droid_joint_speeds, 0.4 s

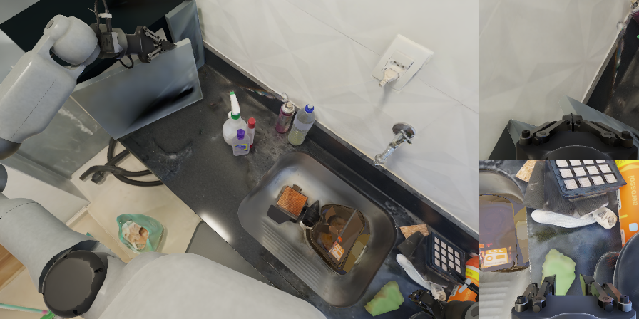R joints -67 -65 -24 126 144 -22 -6, 213 -511 119, 10 -9 -99, -39 -92 5, 36. L joints 149 12 -132 -90 -22 10 48, 622 382 325, 74 -38 -56, -67 -27 -70, 0. Camera 123 -26 935, 34 14 -93, 37 -93 0

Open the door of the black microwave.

[0.00, 0.00, 0.00, 0.00, 0.00, 0.00, 0.00, 0.60, 0.02, -0.08, 0.00, -0.17, -0.06, 0.01, -0.05, 1.00]
